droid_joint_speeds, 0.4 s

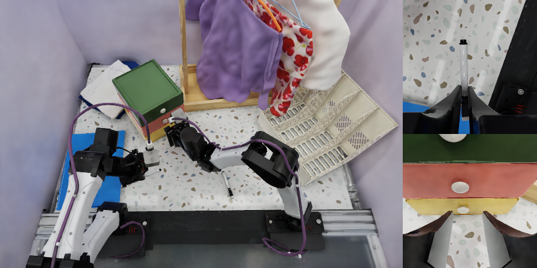R joints 58 119 63 44 23 5, 346 134 100, 81 55 -21, 56 -83 1, 43. L joints -6 47 46 -71 36 60, 133 214 153, 19 -60 -78, -95 -30 1, 9. Camera -157 31 973, 48 -1 -88, -1 -100 1

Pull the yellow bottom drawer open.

[0.00, 0.13, 0.01, 0.13, 0.00, 0.00, 0.49, 0.00, 0.00, 0.00, 0.00, 0.00, 0.00, 1.00]
